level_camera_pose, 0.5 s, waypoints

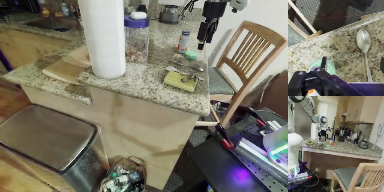R 272 220 590, 9 100 -1, -63 5 -78, 86. Camera 311, 4 66 75, 100 -6 0
R568555397509600499437505422086

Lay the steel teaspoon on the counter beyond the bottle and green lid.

R556556397500600500458500409086
